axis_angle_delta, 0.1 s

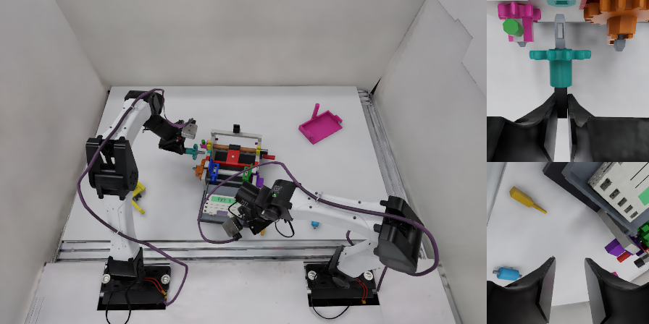R 181 -83 112, 27 16 -95, 78 55 32, 32. L 411 193 94, -9 -60 -79, -99 15 0, 12. Camera -170 -14 946, 53 -1 -85, -1 -100 0

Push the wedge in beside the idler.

right position: -1.9 -0.2 -0.3; rotation: -0.42 0.05 0.91 14.3; gripper: 3.2
left position: 0.0 0.0 0.0; rotation: -0.51 0.50 0.70 0.1; gripper: 0.0
